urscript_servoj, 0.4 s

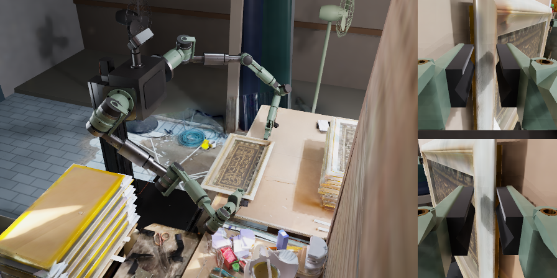R joints 143 -98 -9 -50 1 110 -31, 562 -185 32, 0 87 -49, -1 -49 -87, 17. L joints 13 49 56 -38 143 82 43, 562 356 32, 0 -87 -49, 1 -49 87, 18. Camera 863 -1476 1272, -28 78 -56, 94 34 0
servoj([2.5030, -1.7042, -0.1524, -0.8669, 0.0220, 1.9221, -0.5341]) # right
rq_move(196) # right
servoj([0.2340, 0.8472, 0.9842, -0.6627, 2.4954, 1.4359, 0.7425]) # left
rq_move(195) # left

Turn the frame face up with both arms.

servoj([2.4750, -1.7163, -0.1672, -1.0239, 0.0496, 2.0697, -0.5360]) # right
rq_move(255) # right
servoj([0.1749, 0.7587, 1.0016, -0.7773, 2.5408, 1.4334, 0.7859]) # left
rq_move(255) # left
